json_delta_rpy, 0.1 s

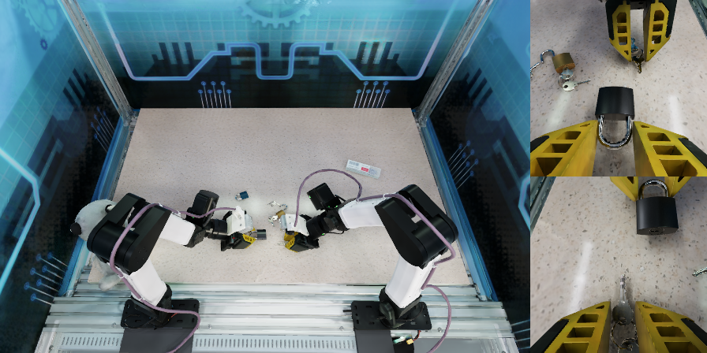R 206 -42 14, -14 71 -69, 99 12 -8, 16. L 222 70 31, 8 -84 -53, -99 -11 1, 26. Camera -166 19 938, 55 1 -83, 1 -100 -1

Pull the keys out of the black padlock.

{"right": {"position": {"x": 0.0, "y": 2.3, "z": -0.6}, "grip": 0.13}, "left": {"position": {"x": 0.3, "y": 2.3, "z": -0.7}, "rotation": {"roll": 0.0, "pitch": -0.1, "yaw": 0.1}, "grip": 0.00}}
